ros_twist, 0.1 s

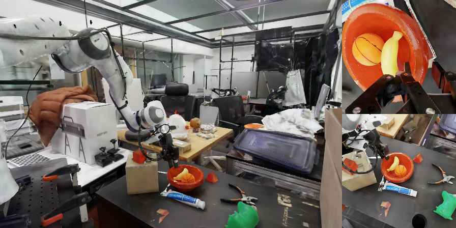R 650 108 74, 4 -43 -90, -9 90 -43, 36. Camera 153 -585 525, 56 80 -21, 82 -58 -2

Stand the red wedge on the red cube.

twist: {linear: {x: -0.034, y: 0.033, z: 0.076}, angular: {x: 0.00, y: 0.00, z: 0.00}}
gripper: {position: 0.036}
